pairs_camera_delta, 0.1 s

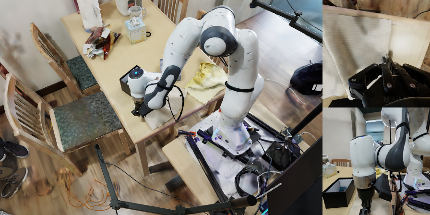R -102 44 1285, 3 58 81, -78 52 -34, 9. Camera 1133, 0 -54 -84

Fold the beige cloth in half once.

position x=+16 y=-63 z=-58 rotation rx=-4.6 ry=+1.6 rz=-5.9 grip=-9
